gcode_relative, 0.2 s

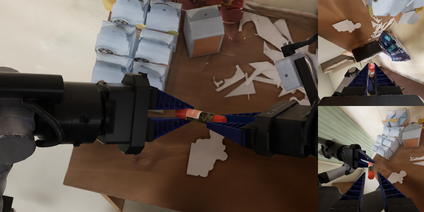R 350 -44 230, 13 85 -50, 57 -48 -67, 37. L 361 6 195, 32 -82 -48, 90 9 43, 18. Camera 147 5 949, 28 6 -96, 20 -98 0

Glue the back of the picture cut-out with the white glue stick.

T1 G91 G1 X0.1 Y5.3 Z-3.2 A0.0 B0.0 C0.0 S35.9
T2 G91 G1 X0.0 Y0.0 Z0.0 A0.0 B0.0 C0.0 S0.0
